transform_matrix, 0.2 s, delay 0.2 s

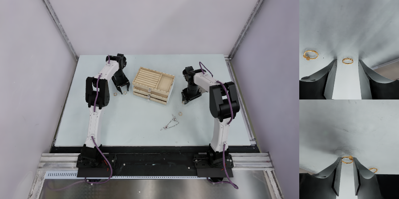R 359 -199 25, 4 -12 -99, -93 -37 0, 21. L 447 195 16, 1 0 -100, 48 -88 1, 37. Camera -181 14 952, 51 1 -86, 0 -100 -1
right matrix: 0.370 -0.928 0.044 0.359 -0.921 -0.373 -0.117 -0.199 0.124 0.003 -0.992 0.025; gripper: 0.021
left matrix: 0.876 0.483 0.015 0.447 0.483 -0.876 0.002 0.195 0.014 0.005 -1.000 0.016; gripper: 0.037

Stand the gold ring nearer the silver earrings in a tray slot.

right matrix: 0.550 -0.830 0.092 0.365 -0.824 -0.558 -0.104 -0.197 0.138 -0.019 -0.990 0.022; gripper: 0.011
left matrix: 0.875 0.483 0.021 0.448 0.483 -0.876 0.001 0.194 0.019 0.009 -1.000 0.017
